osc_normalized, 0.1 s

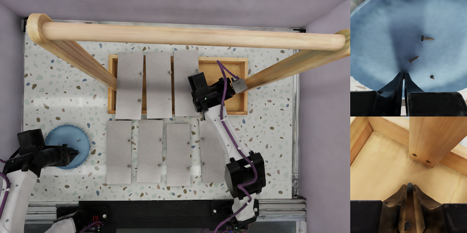R 490 -278 24, 37 -78 -51, -90 -43 1, 9. L 250 335 17, -1 -1 -100, 100 -5 -1, 5. Camera 378 -20 900, 1 -6 -100, -2 -100 5

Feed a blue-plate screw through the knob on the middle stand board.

[-0.001, 0.014, 0.004, -0.002, -0.011, 0.004, 0.90, -0.001, 0.000, 0.004, 0.000, 0.000, 0.000, 1.00]
